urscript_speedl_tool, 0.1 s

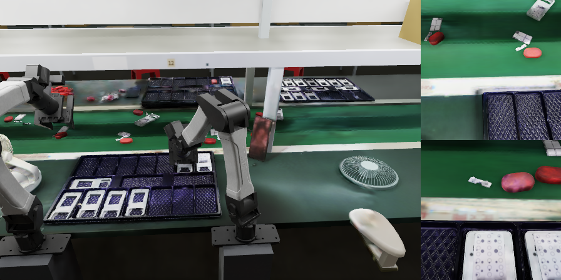R -105 660 1012, -3 59 80, 100 -3 6, 61. L -529 460 942, -2 67 74, 100 -1 3, 73. Camera 677, 0 48 88, 100 0 0

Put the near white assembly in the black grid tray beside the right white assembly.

speedl(in_tool([0.113, 0.044, -0.049, -0.18, -0.04, 0.11]), a=5) # right
rq_move(43) # right
speedl(in_tool([0.000, 0.000, 0.000, 0.00, 0.00, 0.00]), a=5) # left
rq_move(3) # left
